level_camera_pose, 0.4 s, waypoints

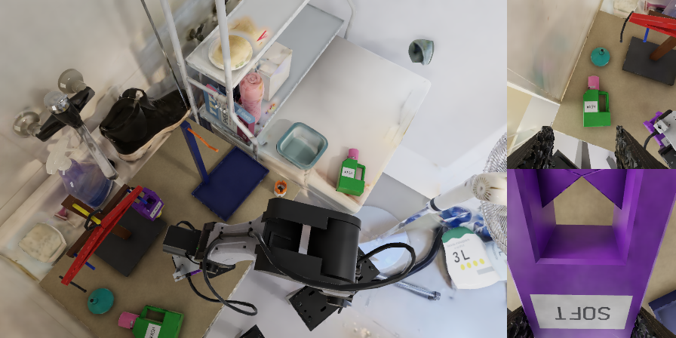R -96 851 128, -9 99 12, -37 -14 92, 56. L -205 529 -86, -60 78 19, 26 -3 96, 42. Camera 987, 0 92 39, 100 0 0
R476713282491599512463486592056 L449632228440578519526497596042

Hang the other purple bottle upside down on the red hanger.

R454707275454588513492482598015 L449633228440578517527499596042
